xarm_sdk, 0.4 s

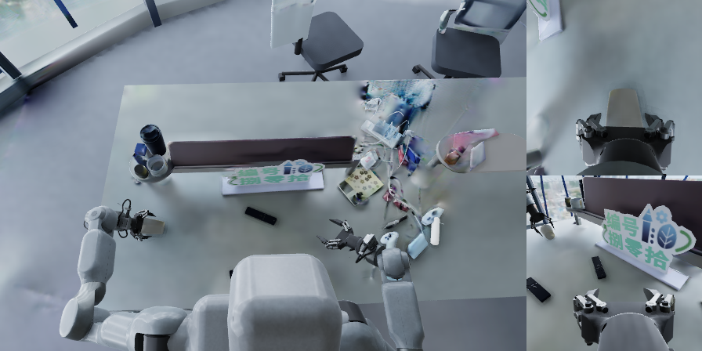R 364 -277 173, 56 59 -57, 72 -69 0, 89. L 439 460 33, 18 -37 -91, -95 19 -26, 88. Camera 17 -2 1394, 44 -3 -90, -4 -100 1
right.set_servo_cartesian([364.0, -276.8, 172.8, -179.7, -55.0, 46.2])
right.set_gripper_position(845)
left.set_servo_cartesian([439.5, 460.0, 32.7, -163.9, -18.3, -106.3])
left.set_gripper_position(837)

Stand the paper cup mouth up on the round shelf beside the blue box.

right.set_servo_cartesian([364.1, -276.9, 172.8, -179.7, -55.0, 46.2])
right.set_gripper_position(847)
left.set_servo_cartesian([441.2, 465.5, 31.4, -164.0, -23.2, -106.8])
left.set_gripper_position(530)
